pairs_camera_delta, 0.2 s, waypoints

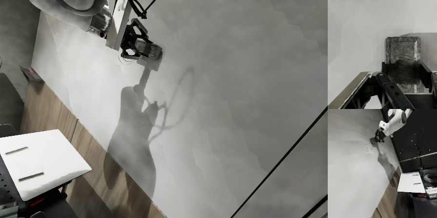R -65 -244 536, 70 12 71, -38 90 22, 50. Camera 522, 43 -87 -24

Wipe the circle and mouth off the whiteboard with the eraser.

position x=-32 y=+40 z=+21 rotation rx=+0.5 ry=-3.1 rz=+3.2 grip=-40
